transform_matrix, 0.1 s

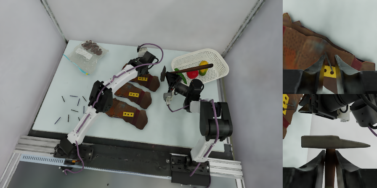R 452 -151 168, 49 87 -8, 5 6 100, 20. L 546 3 63, 69 8 -72, 14 -99 2, 19. Camera -91 -43 955, 46 3 -89, 10 -99 2
right matrix: -0.870 0.054 0.490 0.452 0.493 0.061 0.868 -0.151 0.017 0.997 -0.080 0.168; gripper: 0.020
left matrix: 0.707 0.138 0.694 0.546 0.112 -0.990 0.083 0.003 0.699 0.019 -0.715 0.063; gripper: 0.019

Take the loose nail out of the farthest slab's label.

right matrix: -0.870 0.056 0.490 0.452 0.493 0.061 0.868 -0.151 0.018 0.997 -0.081 0.168; gripper: 0.000
left matrix: 0.735 0.138 0.664 0.544 0.092 -0.990 0.104 0.006 0.672 -0.016 -0.740 0.032
